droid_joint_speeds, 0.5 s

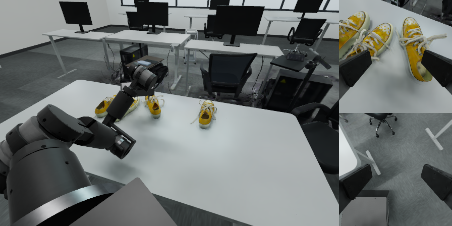R joints 144 -78 60 99 23 -113 -147, 570 -385 127, 50 0 -86, 0 -100 0, 86. L joints -116 -64 83 -103 5 105 -42, 508 747 127, 32 51 -80, 85 -53 1, 86. Torso joints 503. Base. Head 49 38. Camera 121 58 610, 53 60 -61, 75 -66 0

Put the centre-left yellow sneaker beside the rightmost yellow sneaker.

[0.00, 0.00, 0.00, 0.00, 0.00, 0.00, 0.00, 0.00, -0.48, -0.32, 0.48, 0.63, 0.35, 0.08, -0.56, 0.00, 0.000, 0.000, 0.000, -0.011, 0.00, 0.00]
